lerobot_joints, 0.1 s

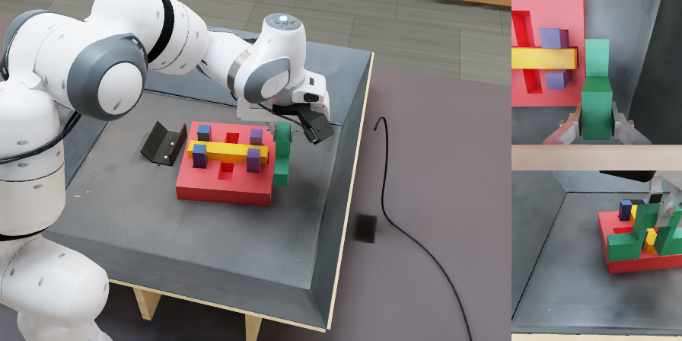R joints -8 20 -18 -115 7 136 5, 552 -264 184, 3 -2 -100, 18 -98 3, 31. Camera -331 -448 1076, 64 18 -75, 27 -96 0
{"j1.pos": -8.2, "j2.pos": 20.3, "j3.pos": -18.0, "j4.pos": -114.7, "j5.pos": 7.2, "j6.pos": 136.1, "j7.pos": 5.3, "grip.pos": 39}

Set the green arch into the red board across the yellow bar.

{"j1.pos": -2.0, "j2.pos": 13.4, "j3.pos": -18.8, "j4.pos": -118.1, "j5.pos": 0.6, "j6.pos": 132.8, "j7.pos": 15.2, "grip.pos": 0}
